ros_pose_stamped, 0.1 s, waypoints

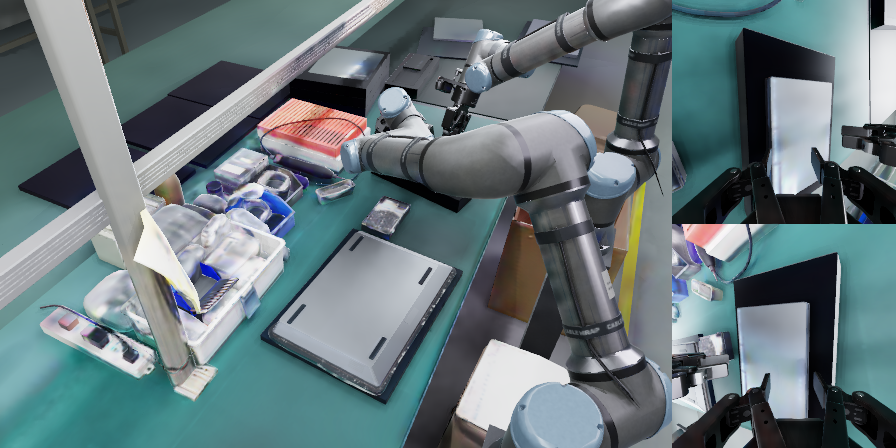R 425 -508 99, 12 49 -86, -20 -84 -50, 57. L 455 -378 103, -13 -56 -82, -18 -80 58, 53. Camera 108 835 936, 35 -67 -66, -89 -45 -1
right_pose: {position: {x: 0.4247, y: -0.5085, z: 0.0990}, orientation: {x: -0.959, y: 0.110, z: -0.032, w: 0.259}}
right_gripper: {position: 0.0572}
left_pose: {position: {x: 0.4546, y: -0.3779, z: 0.1029}, orientation: {x: 0.947, y: -0.108, z: -0.034, w: 0.300}}
left_gripper: {position: 0.0528}

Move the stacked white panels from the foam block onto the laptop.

right_pose: {position: {x: 0.4240, y: -0.5068, z: 0.0898}, orientation: {x: -0.960, y: 0.110, z: -0.029, w: 0.256}}
right_gripper: {position: 0.0486}
left_pose: {position: {x: 0.4541, y: -0.3765, z: 0.0936}, orientation: {x: 0.947, y: -0.111, z: -0.034, w: 0.299}}
left_gripper: {position: 0.0486}
